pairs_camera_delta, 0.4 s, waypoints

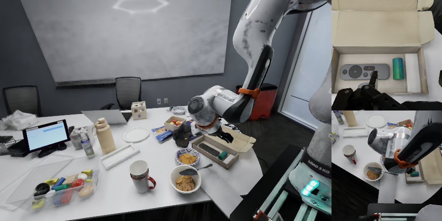R 297 148 722, 56 49 67, 63 28 -72, 88. Camera 626, -7 -91 -41

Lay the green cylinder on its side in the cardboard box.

done
